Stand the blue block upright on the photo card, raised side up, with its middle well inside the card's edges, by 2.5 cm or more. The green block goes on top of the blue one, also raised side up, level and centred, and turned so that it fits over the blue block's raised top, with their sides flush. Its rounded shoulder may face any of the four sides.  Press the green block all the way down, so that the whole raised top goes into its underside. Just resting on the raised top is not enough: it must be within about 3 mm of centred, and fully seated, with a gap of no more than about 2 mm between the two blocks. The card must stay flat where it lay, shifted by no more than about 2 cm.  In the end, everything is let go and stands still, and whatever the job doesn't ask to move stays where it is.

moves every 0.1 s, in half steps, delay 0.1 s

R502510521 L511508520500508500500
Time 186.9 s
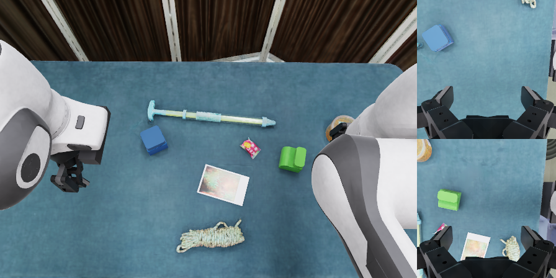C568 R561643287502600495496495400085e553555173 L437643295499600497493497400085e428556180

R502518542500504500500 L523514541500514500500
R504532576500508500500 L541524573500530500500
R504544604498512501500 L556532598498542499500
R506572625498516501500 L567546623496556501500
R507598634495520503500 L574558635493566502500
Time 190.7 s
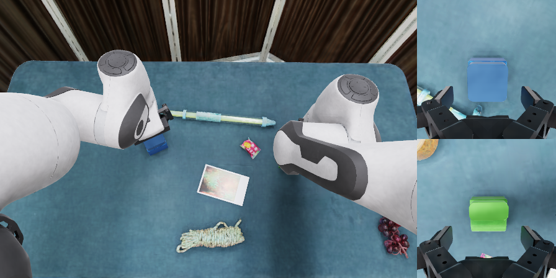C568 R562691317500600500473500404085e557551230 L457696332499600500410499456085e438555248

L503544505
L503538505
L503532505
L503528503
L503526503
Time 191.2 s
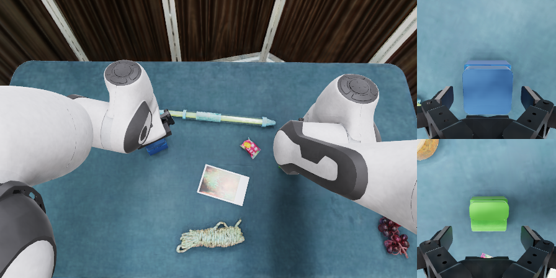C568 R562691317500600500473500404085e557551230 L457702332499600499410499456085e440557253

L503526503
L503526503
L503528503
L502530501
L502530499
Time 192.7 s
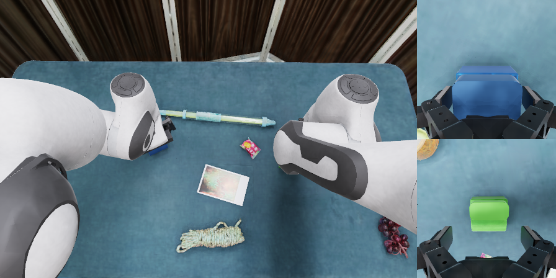C568 R562691317500600500473500404085e557551230 L457711332499600500410499456085e441561259

hold
L502498499501502498460
L501500498501502498460
L498500499500502500460
L497500497500500500460
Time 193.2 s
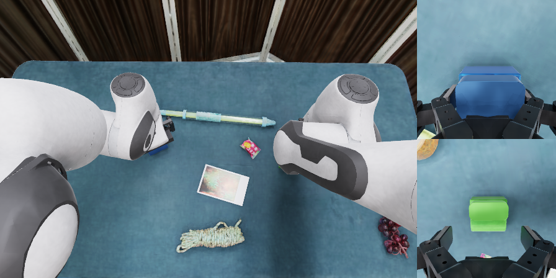C568 R562691316500600500473500404085e557551230 L458711332500600500410500457060e441561259

L497500497500500500460
L497500497500500500460
L499500498500500500460
hold
hold
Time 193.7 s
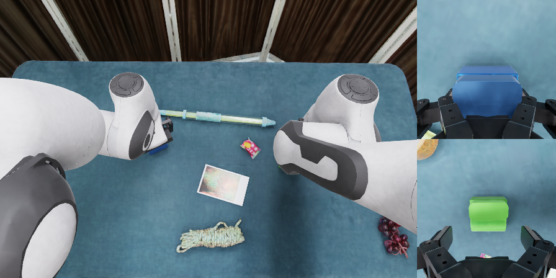C568 R562691316500600500473500404085e557551230 L457711332500600500410500457060e441561259

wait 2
L499488496
L499476496
L499460496
L499444496
L510418488500504500490
L519398479498506501490
L549396454498514501490
L576402435498520501490
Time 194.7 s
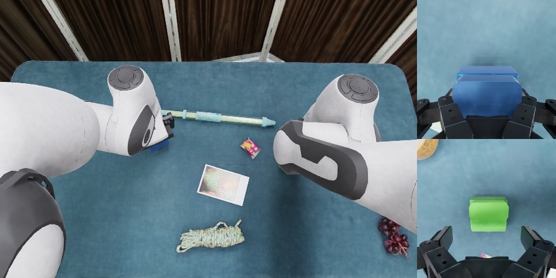C568 R562691316500600500473500404085e557551230 L462700331501600500408501460060e441557251

L606422411499526502490
L623442397499532504490
L634462390499534504490
L636476389499534504490
L634494395499532504490
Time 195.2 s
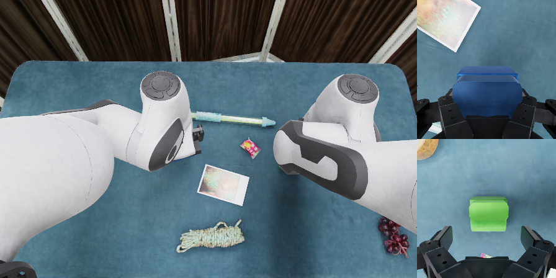C568 R562691316500600500473500404085e557551230 L485693316502600500402502480060e443553241

L631506398501530504490
L614528413501526504490
L601548428503522505490
L565572459503514505490
L536592484501508504490
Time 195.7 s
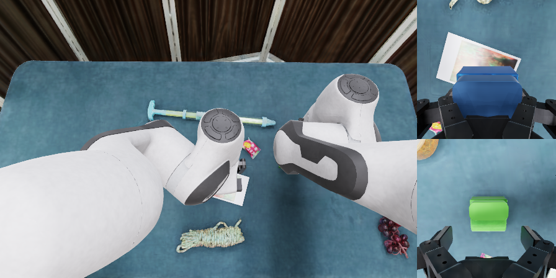C568 R562691316500600500473500404085e557551230 L508697298501600500400501499060e449554240

L514588502
L505576512
L505550518
L506528521
L508512521503496503490
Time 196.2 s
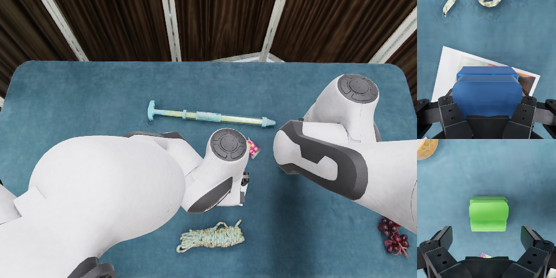C568 R562691316500600500473500404085e557551230 L509710296501600498400501501060e454558248

L509506519505496504490
L507502517505498504490
L506504514505498504490
L504504514
L504504514
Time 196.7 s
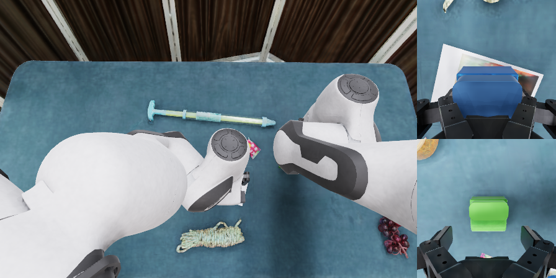C568 R562691316500600500473500404085e557551230 L509710297501600499400501501060e455559249

L505504512
L505504510
L503504505
hold
hold
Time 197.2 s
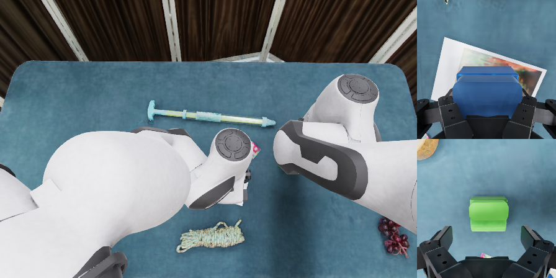C568 R562691316500600500473500404085e557551230 L510711298500600500400500500060e456560250

hold
hold
R501512498 L498498499500500500525
R502524499 L498498499500500500525
R502538499 L498496499500500500525
